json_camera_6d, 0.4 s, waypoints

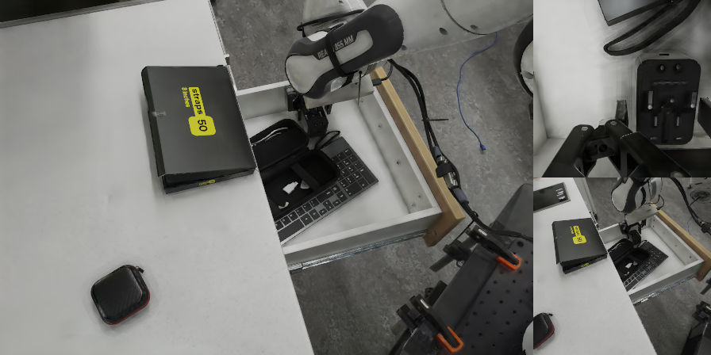R 109 -152 954, 1 49 87, -97 23 -12, 64. Camera 632, 0 -49 -87
{"arm": {"position": [0.109, -0.152, 0.954], "rotation": [0.258, 0.841, -0.475, -0.966, 0.228, -0.122], "gripper": 0.064}}

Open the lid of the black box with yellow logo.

{"arm": {"position": [0.109, -0.195, 0.863], "rotation": [0.275, 0.841, -0.466, -0.961, 0.244, -0.128], "gripper": 0.064}}
